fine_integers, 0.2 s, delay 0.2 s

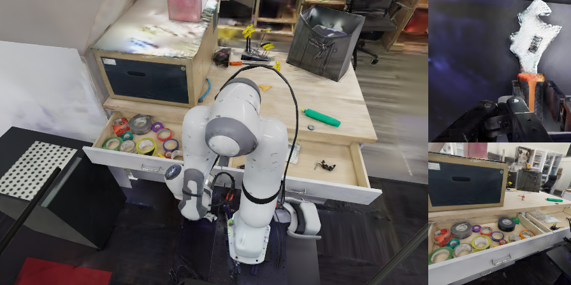R 25 229 -88, -4 -25 -97, -100 -6 5, 22. Camera -397 102 973, 63 9 -77, 14 -99 0
2508,22872,-8769,21373,-19925,2160,2241

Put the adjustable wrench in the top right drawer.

2971,23750,-5422,21389,-19935,2150,17
